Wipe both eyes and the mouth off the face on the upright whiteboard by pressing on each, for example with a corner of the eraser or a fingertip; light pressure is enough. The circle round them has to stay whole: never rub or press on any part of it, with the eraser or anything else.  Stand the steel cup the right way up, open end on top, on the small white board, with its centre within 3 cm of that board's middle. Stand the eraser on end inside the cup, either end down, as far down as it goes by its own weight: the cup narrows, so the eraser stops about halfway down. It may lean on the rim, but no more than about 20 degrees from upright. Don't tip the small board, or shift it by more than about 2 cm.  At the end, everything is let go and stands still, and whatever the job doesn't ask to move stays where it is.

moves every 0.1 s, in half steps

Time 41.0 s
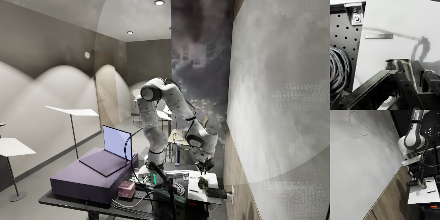C513 R566667497497596527600503501026e486521492

R494474467534498503540
R492478461540496505540
R494488455543496503540
R496498451538494504539
R499508456525494507530
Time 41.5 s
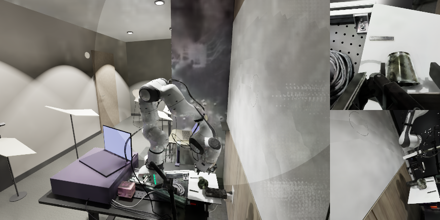C513 R565663491500584554600500501072e489522489

R501516457514492508521
R502522463510490511511
R499526465507490512500
R495528465505492512500
R492524469503494511500e606532553
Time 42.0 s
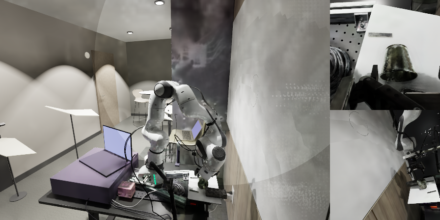C513 R566665486498579561600500503088e509524501

R490522475506494510500
R493518480510496509500
R496516482512498507500
R496514484509498506500
R495512488506498508500
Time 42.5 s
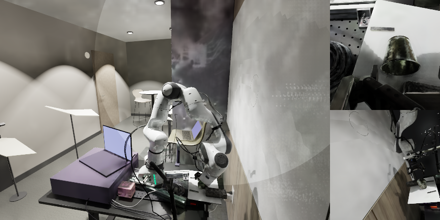C513 R565667482496576564600501505088e520528505

R497510497504498507500
R498506501502498507500
R498504501502498507500
R497502503503498505500
R498502501
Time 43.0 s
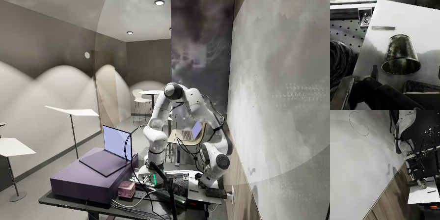C513 R565668482494576565600503506088e523529506

R496502499
hold
hold
hold
hold
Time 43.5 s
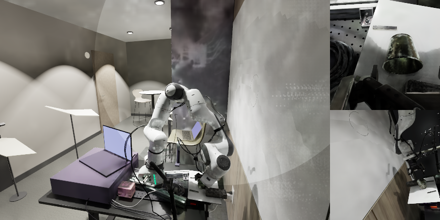C513 R565669482493575565600504506088e524530506

hold
R497512518500504500500
R495528534500506500500
R491544547498506499500
R488558553496506499500
R487560548
R487558540
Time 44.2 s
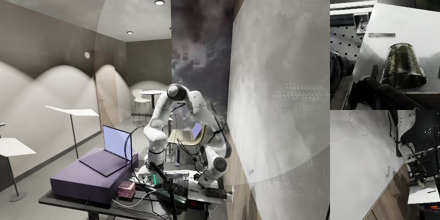C513 R565675491495574567600504503088e526531508

R488550530
R489544524
R490532514
R490522506
R492514500
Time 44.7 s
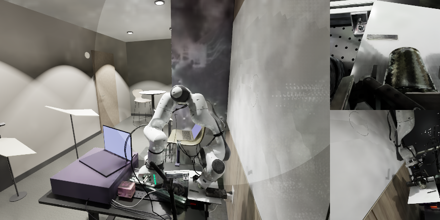C513 R564680495495574567600504503088e530534510

R492508498
R494506500
R497502503
R499498504501500498460
R501496504501500498460
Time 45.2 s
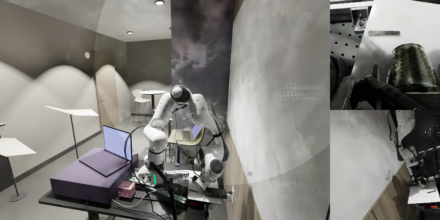C513 R563682494495576565600504503086e530534511

R501496502500500500460
R501494502500500500460
R502494501500500500460
R502494501500500500460
R500494500502502501460
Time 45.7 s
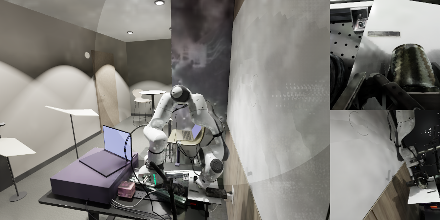C513 R564682495495576565600503503069e530533511

R500496500
R500496500
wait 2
R500472500492500500490
R501446498483500502490
R502430501469500500490
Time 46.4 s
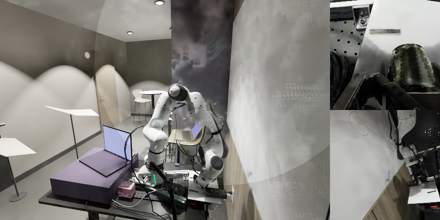C513 R563680493495578562600505503069e527531511

R508420510461500498490
R512436524458502493490
R520452534460504487490e293468353
R533458538462504479490
R536462528460504481490
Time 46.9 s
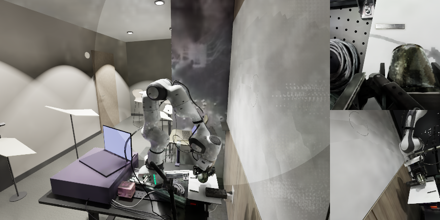C513 R563671493491594532600509503069e494521494

R523474506454502486490
R513488491448502492490
R506498485447502496490
R502506484446502500490
R501510482446502502490
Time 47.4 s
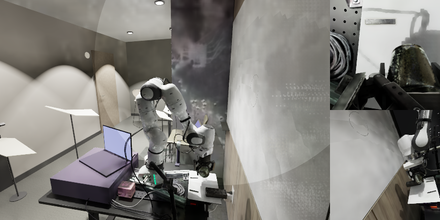C513 R565668494496600501600504500069e485521494

R501514480444502501490
R502520478443502503490
R500526477443500505490
R499530475442500507490
R503530472442500509490
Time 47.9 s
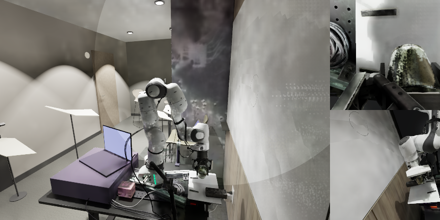C513 R565669494498596472600501498069e488520500

R510524472456500509490
R515524475457500507490
R517524476455500506490
R516522479459500508490
R516522486462498509490
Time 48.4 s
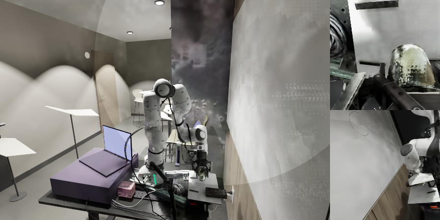C513 R564672492497586449600501495069e499521507

R516522486465498507490
R514518485471496507490
R514514487480496507490
R511510489486496507490
R511506489488496505490
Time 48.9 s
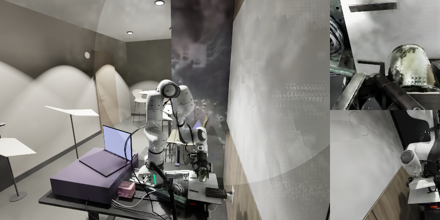C513 R565674491496581441600501495069e505522511

R509506488488496505490
R507506489490496506490
R506508493492498506490
R505506495495498505490
R505504497
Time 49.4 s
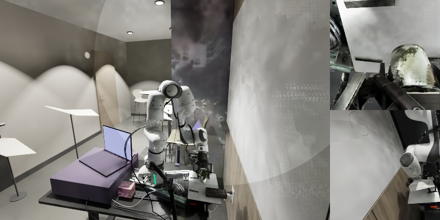C513 R566675490495578438600503496069e508523513

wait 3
R498496501
R498496501
R498496501
R496496501
R496496501
R496496501
R496512501
R494528500
R494536500
